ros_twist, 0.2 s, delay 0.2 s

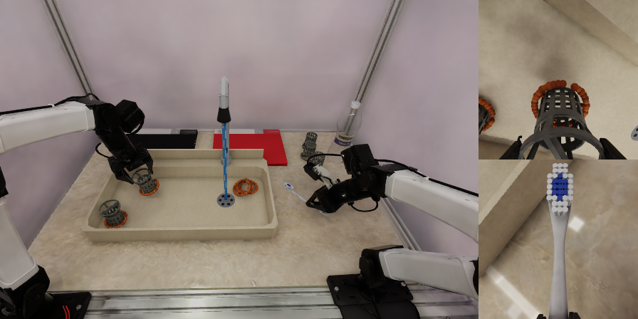R 219 -298 86, 36 50 -79, 60 -77 -21, 12. L 323 220 122, 9 -17 -98, 48 -86 19, 56. Camera -199 -35 638, 75 -7 -66, -7 -100 2

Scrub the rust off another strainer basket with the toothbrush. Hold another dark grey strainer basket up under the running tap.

right_twist: {linear: {x: -0.040, y: 0.107, z: 0.026}, angular: {x: 0.13, y: 0.06, z: -0.02}}
right_gripper: {position: 0.000}
left_twist: {linear: {x: -0.026, y: -0.128, z: 0.026}, angular: {x: -0.38, y: -0.23, z: 0.00}}
left_gripper: {position: 0.016}
